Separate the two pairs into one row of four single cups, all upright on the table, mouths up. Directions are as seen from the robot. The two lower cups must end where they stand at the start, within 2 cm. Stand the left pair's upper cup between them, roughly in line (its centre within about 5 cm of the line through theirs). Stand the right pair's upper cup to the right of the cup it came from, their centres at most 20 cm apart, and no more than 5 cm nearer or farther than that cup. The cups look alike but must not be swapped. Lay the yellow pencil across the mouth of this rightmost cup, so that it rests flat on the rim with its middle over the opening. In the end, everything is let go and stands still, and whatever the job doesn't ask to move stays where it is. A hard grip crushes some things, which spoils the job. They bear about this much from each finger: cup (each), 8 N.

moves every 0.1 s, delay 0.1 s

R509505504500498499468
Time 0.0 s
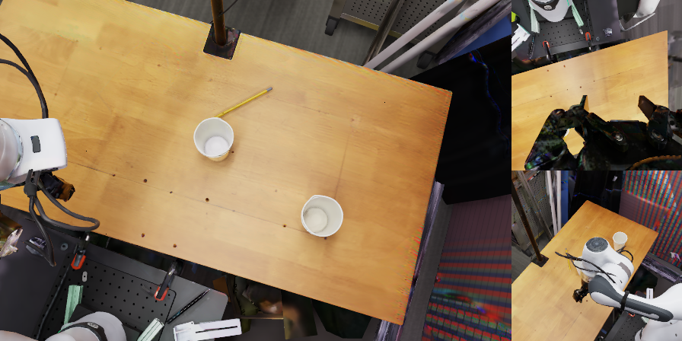C579 R410682289487599508418485556080e388628169

R518510509499497498468
R530516515499495497472
R541520519499495497481
R546522522499495497490
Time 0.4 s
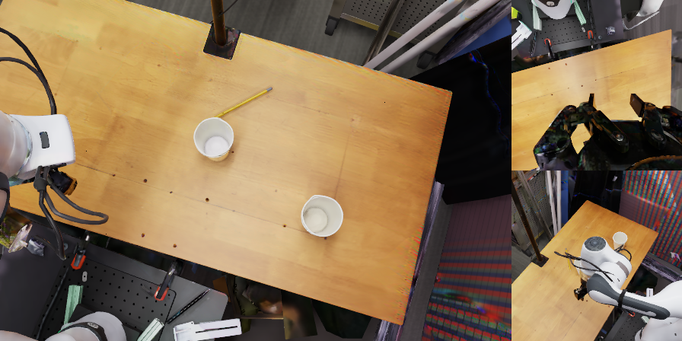C579 R414685291488599507417486554053e389626171

R547523522500495497500
R547522523500495497500
R546520523500494497500
R536514518500495497500
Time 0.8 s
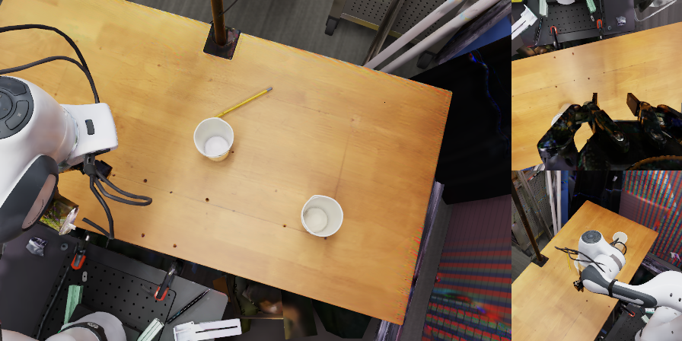C579 R426693296489599506415488551048e392623179

R536512519500495497500
R538512520500495497500
R543514522500495497500
R537511519499496497500
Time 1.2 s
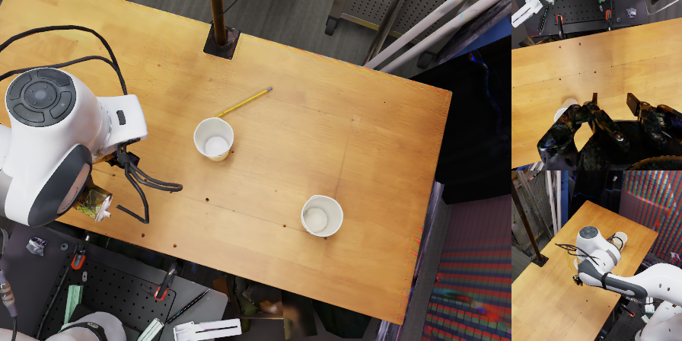C579 R436698300491599505413489549048e396620186

R538513520499496497500
R540514522499495497500
R545515524500495497500
R538512519500495497500
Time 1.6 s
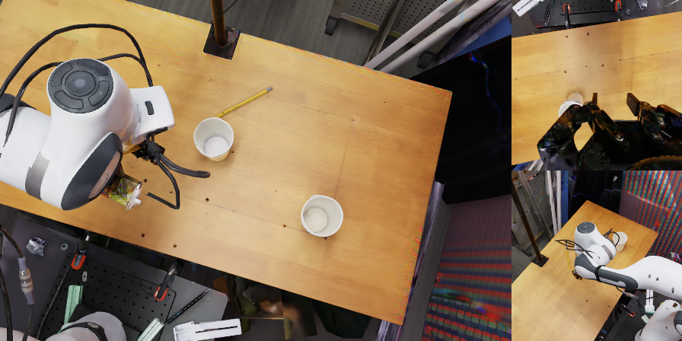C579 R445703304492600504412491546048e400618194

R539513520500495497500
R540514521499495497500
R544516523499495496500
R537513519500496497500
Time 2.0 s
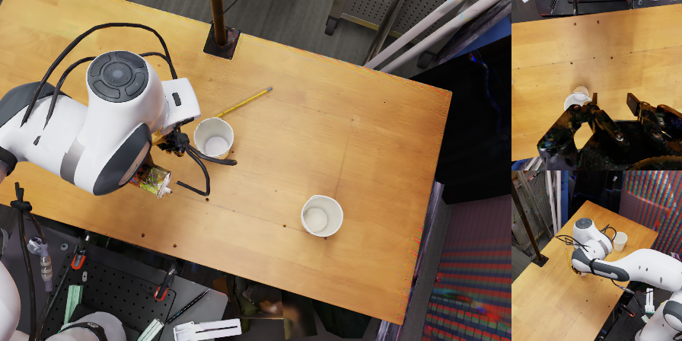C579 R455708308493600503410493544048e404618202

R538516520500496497500
R540517520500495497500
R544520522499494496500
R535515518499495497500
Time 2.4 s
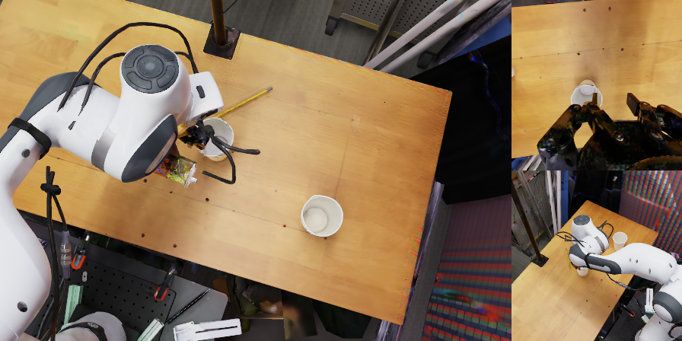C579 R464714312495600502409494541048e409618210

R533517517499495497500
R531517516500495496500
R530517515500495496500
R526513512500496497500
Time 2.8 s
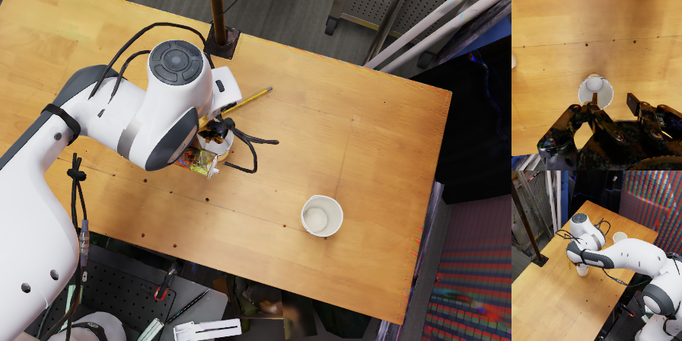C579 R472721316496600501408496538048e413619218

R522512511500496497500
R519510509500496497500
R517509508500496497500
R516507507500497497500
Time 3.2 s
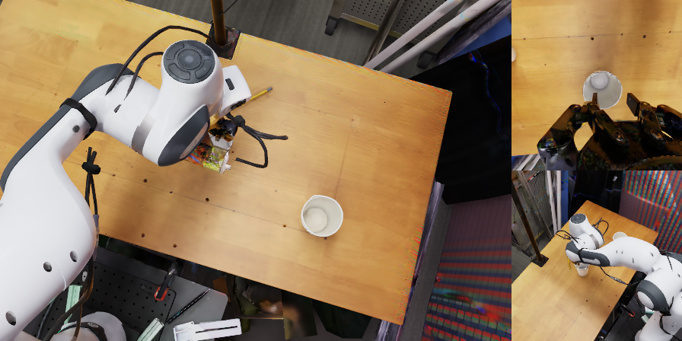C579 R476725318497600500407497536048e416620222

R515506506500497497500
R514503505501497497500
R512504505501498498500
R512504504501498498500
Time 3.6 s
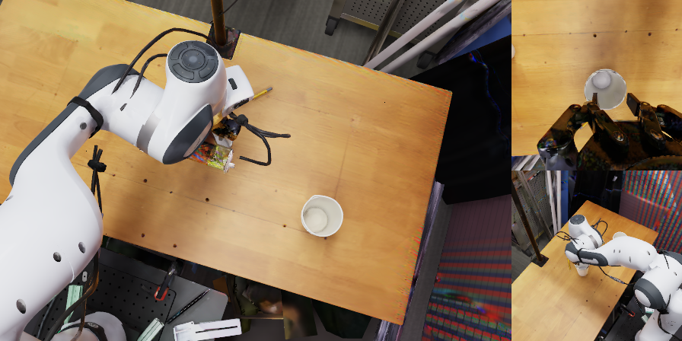C579 R477728318498600500407498536048e417621224

R511505503
R510503503
R509501503
R508499503
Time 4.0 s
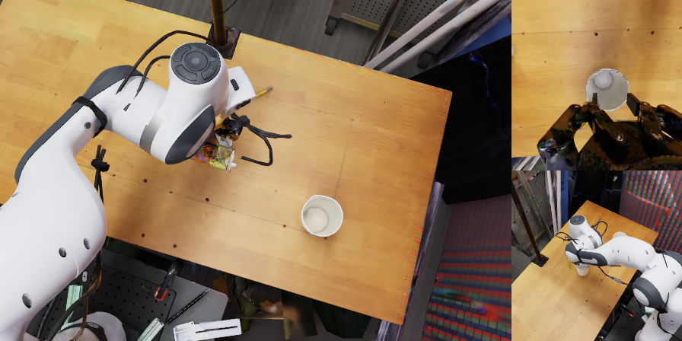C579 R478730319498600500407498536048e418621225

R508498502
R507498502
R506498501
R503499501
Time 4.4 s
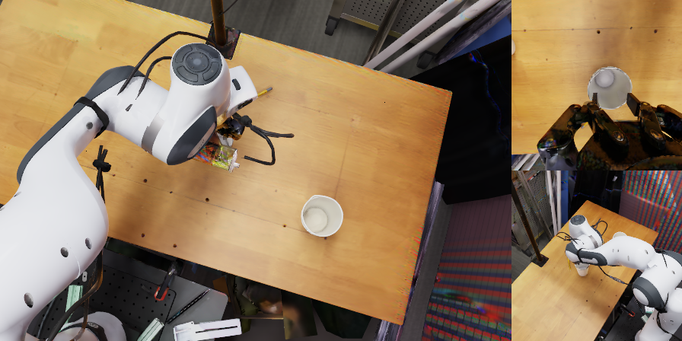C579 R480730319499600501406499534048e418622226

hold
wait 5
R498506497
R496511495
R495515493
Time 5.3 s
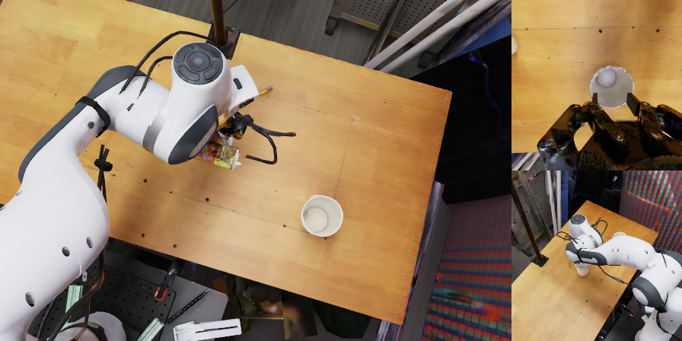C579 R480730319499600500406499534048e418622226

R495516493
R495515494
R496513495
R496512495
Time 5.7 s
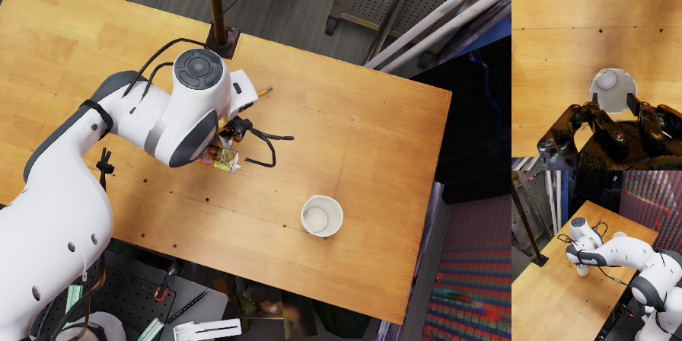C579 R480734319499600500406499534048e419622227

R496510496
R496509496
R496510496
R496508496
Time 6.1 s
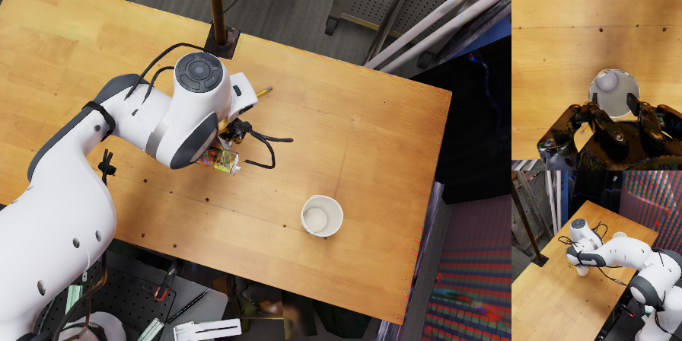C579 R480737318500600500406500534048e419622228

R496506496
R496503496
R496502496
R496501496
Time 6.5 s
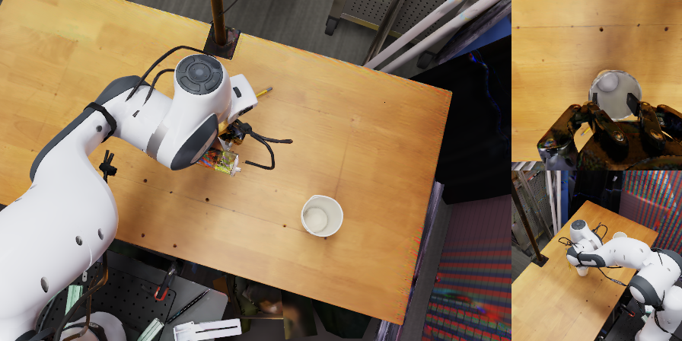C579 R480738318500600500406500534048e420623228

R497500497
R497498498
R497497498
R498496499
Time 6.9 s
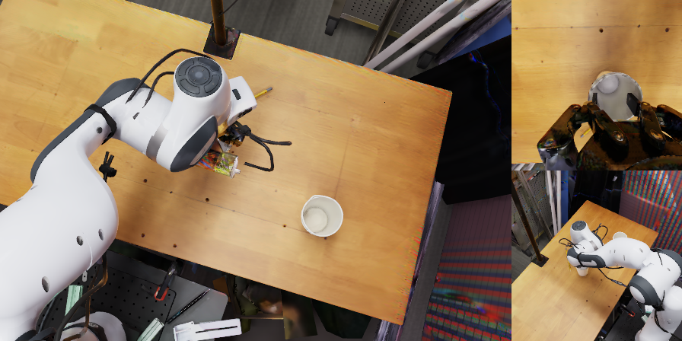C579 R480739318500600500406500534048e420623228

R498497499
R498498500
hold
hold
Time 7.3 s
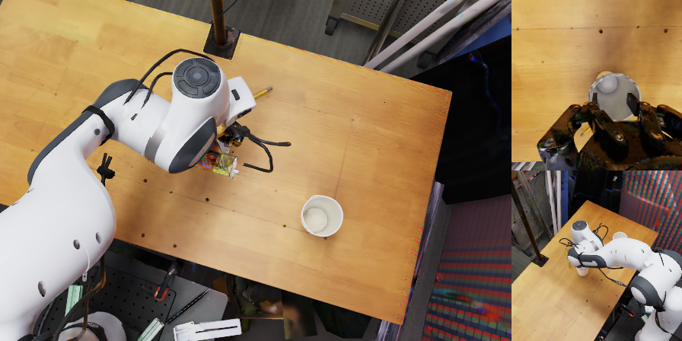C579 R479738317500600501406500534048e419622227

hold
hold
R500502501500500500511
R500504501500500500511
R500507501500500500508
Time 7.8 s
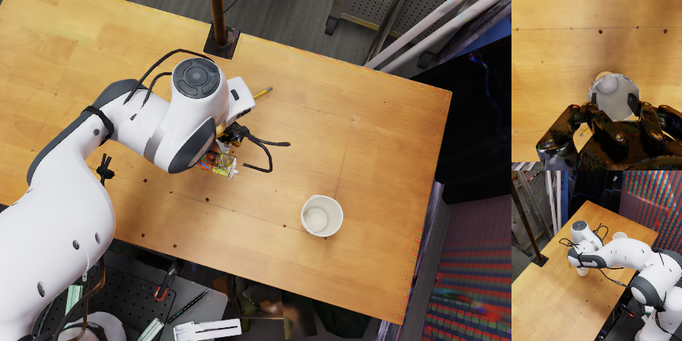C579 R479738317500600500406500534055e419622227

R500509501
R501511501
R501511502
R501512502
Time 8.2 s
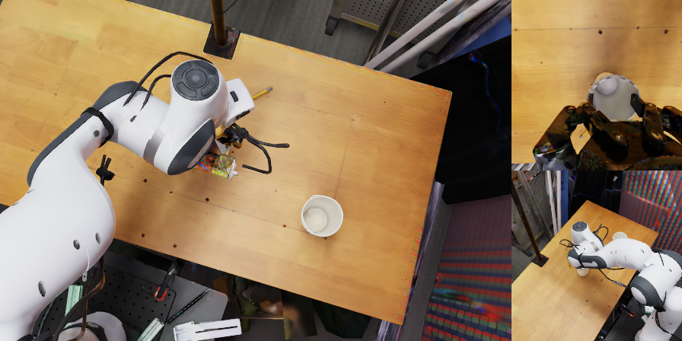C579 R479739317500600501406500534059e419622227

R501513502
R501513501
R501512501
R501511501
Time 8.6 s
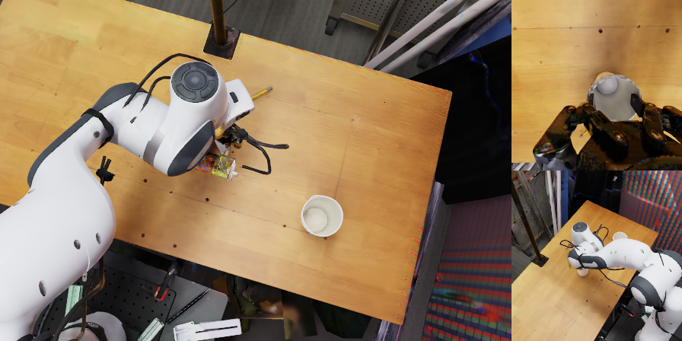C579 R479740317500600501406500534059e419622227

R501511501
R501511502
R501510501
R500509501
R500508500
